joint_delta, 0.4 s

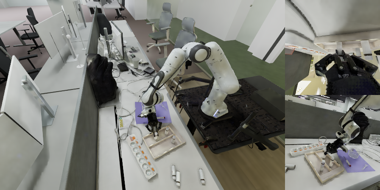R joints -29 42 22 -118 53 131 -148, 531 97 60, 0 79 -62, -100 0 0, 22. Camera 746 550 931, -18 -71 -68, -97 25 -1

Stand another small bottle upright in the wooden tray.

R501509499506499502498523
